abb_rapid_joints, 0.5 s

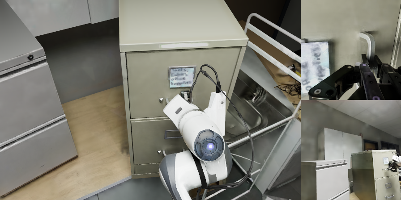R joints 15 -57 -55 -140 -57 156 -76, 383 406 536, 33 80 -50, -18 -46 -87, 12. Camera -11 -116 1200, 33 63 -71, 89 -46 1
MoveAbsJ [15.3,-56.5,-55.1,-139.8,-56.6,156.5,-76.0], vmax, fine, tool0;
g_MoveTo 11.8;

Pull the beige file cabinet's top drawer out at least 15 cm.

MoveAbsJ [3.8,-73.5,-47.7,-150.5,-54.0,145.7,-80.9], vmax, fine, tool0;
g_MoveTo 0.0;
